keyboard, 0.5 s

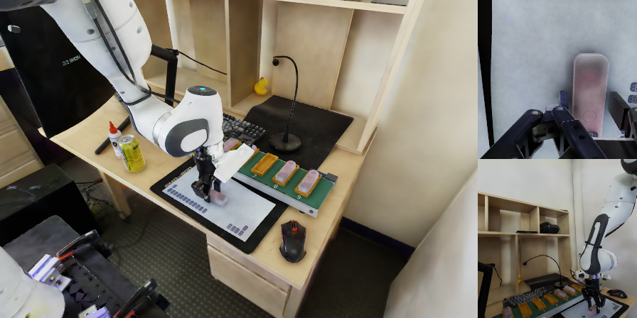R -87 610 563, 0 100 0, -56 -1 -83, 46. Camera 632, -1 64 77, 100 1 0

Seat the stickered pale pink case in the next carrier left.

> x1
